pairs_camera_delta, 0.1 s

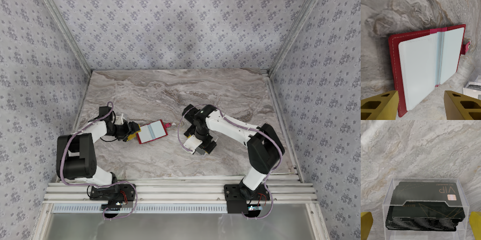R 88 114 942, -4 55 83, -75 -56 34, 92. L -222 65 1008, 63 14 76, 67 -58 -45, 41. Camera 955, 0 -50 -87

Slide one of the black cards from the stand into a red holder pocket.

R: position x=-5 y=-5 z=+7 rotation rx=+0.8 ry=+0.3 rz=+0.9 grip=+1 | L: position x=+1 y=+5 z=+6 rotation rx=+0.1 ry=-0.3 rz=-0.5 grip=-6
